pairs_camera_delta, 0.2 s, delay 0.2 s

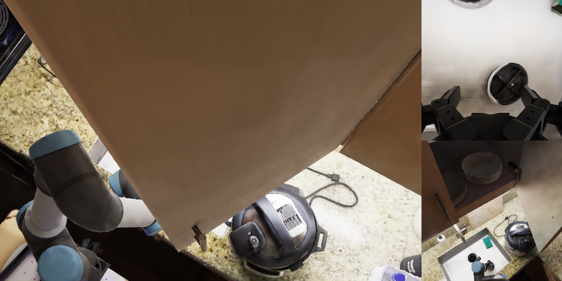R -101 149 1798, 25 37 90, 90 25 -35, 85. Camera 1825, 0 -30 -95

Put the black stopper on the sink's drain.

position x=-4 y=+6 z=+5 rotation rx=-0.6 ry=-0.6 rz=-0.8
